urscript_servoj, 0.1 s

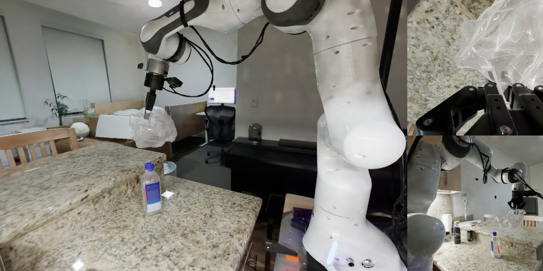R joints 8 12 -18 -97 20 117 -60, 668 -44 208, 20 21 -96, -70 71 1, 15. Camera 115 544 315, 43 -87 -24, -90 -44 -1
servoj([0.1336, 0.2039, -0.3081, -1.6916, 0.3470, 2.0401, -1.0541])
rq_move(213)

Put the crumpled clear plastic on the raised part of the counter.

servoj([0.1325, 0.3809, -0.3072, -1.4669, 0.3782, 2.0485, -0.8634])
rq_move(255)
